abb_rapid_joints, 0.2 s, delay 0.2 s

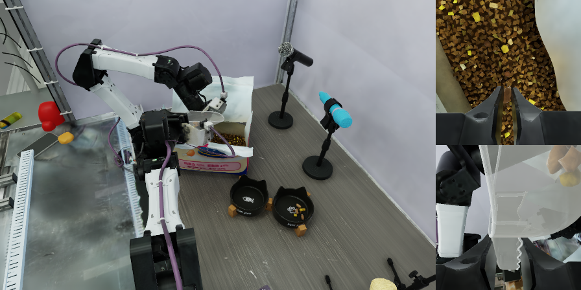R joints 81 71 53 6 20 85, 86 113 312, 47 86 -19, 4 -23 -97, 26. L joints -24 60 50 -45 13 19, 217 175 154, 39 -44 -81, -73 -68 1, 7. Camera 8 -529 843, 24 65 -72, 94 -34 0
T_ROB_R: MoveAbsJ [81.3,70.8,53.5,5.8,20.1,84.9], vmax, fine, tool0;
T_ROB_R: g_MoveTo 26.0;
T_ROB_L: MoveAbsJ [-24.2,60.5,50.0,-45.5,13.3,18.5], vmax, fine, tool0;
T_ROB_L: g_MoveTo 7.5;

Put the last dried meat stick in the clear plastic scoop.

T_ROB_R: g_MoveTo 0.0;
T_ROB_L: MoveAbsJ [-23.5,62.3,66.6,-58.3,16.2,20.5], vmax, fine, tool0;
T_ROB_L: g_MoveTo 0.0;
